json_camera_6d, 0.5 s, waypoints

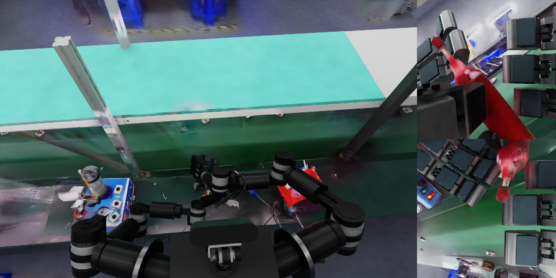R 39 187 1336, 88 12 46, 17 82 -55, 11, tips -112 -70 127, -103 -103 119, -64 -102 117, -42 -120 110. L 49 212 1369, -55 -69 48, 84 -47 29, 21, tips -111 67 130, -100 102 127, -69 110 122, -47 129 116. Camera 1380, -1 -55 -84
{"right": {"position": [0.039, 0.187, 1.336], "rotation": [0.449, -0.558, -0.698, 0.173, 0.820, -0.545], "gripper": 0.011, "thumb": [-0.112, -0.070, 0.127], "index": [-0.103, -0.103, 0.119], "middle": [-0.064, -0.102, 0.117], "ring": [-0.042, -0.120, 0.110]}, "left": {"position": [0.049, 0.212, 1.369], "rotation": [-0.024, -0.555, -0.832, 0.837, -0.466, 0.286], "gripper": 0.021, "thumb": [-0.111, 0.067, 0.130], "index": [-0.100, 0.102, 0.127], "middle": [-0.069, 0.110, 0.122], "ring": [-0.047, 0.129, 0.116]}}

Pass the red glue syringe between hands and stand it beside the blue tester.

{"right": {"position": [0.039, 0.187, 1.336], "rotation": [0.453, -0.557, -0.696, 0.171, 0.821, -0.546], "gripper": 0.009, "thumb": [-0.112, -0.070, 0.127], "index": [-0.103, -0.103, 0.120], "middle": [-0.064, -0.102, 0.117], "ring": [-0.041, -0.119, 0.110]}, "left": {"position": [0.048, 0.210, 1.370], "rotation": [-0.021, -0.554, -0.832, 0.835, -0.467, 0.290], "gripper": 0.009, "thumb": [-0.112, 0.069, 0.128], "index": [-0.101, 0.103, 0.125], "middle": [-0.064, 0.103, 0.115], "ring": [-0.042, 0.121, 0.110]}}
